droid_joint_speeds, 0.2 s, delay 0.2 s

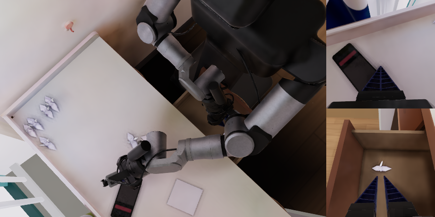R joints -36 -13 81 -93 -29 52 -95, 130 165 -57, -4 58 -81, 100 6 -1, 19. L joints -64 14 -54 -44 33 43 56, 583 17 16, 59 -19 -79, -31 -95 0, 0. Camera 469 136 1250, -15 -15 -98, -70 72 0

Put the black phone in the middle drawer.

[0.01, -0.26, -0.15, -0.59, 0.05, 0.40, 0.40, 0.81, 0.21, 0.28, 0.02, -0.47, -0.06, 0.11, -0.07, 1.00]
